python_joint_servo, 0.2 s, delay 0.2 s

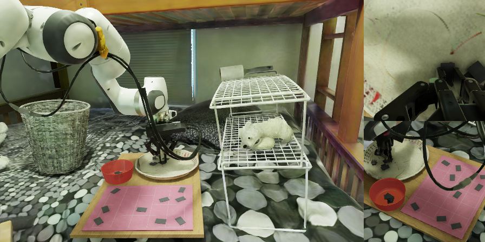R joints 18 53 12 -83 -16 137 -34, 638 332 35, 3 -1 -100, -94 34 -3, 18. Camera 225 -512 488, 50 82 -29, 85 -53 -4
arm.servo_j([0.318, 0.924, 0.206, -1.449, -0.283, 2.400, -0.591])
arm.gripper.move(0.018)

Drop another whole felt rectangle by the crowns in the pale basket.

arm.servo_j([0.315, 0.929, 0.224, -1.407, -0.261, 2.333, -0.608])
arm.gripper.move(0.000)
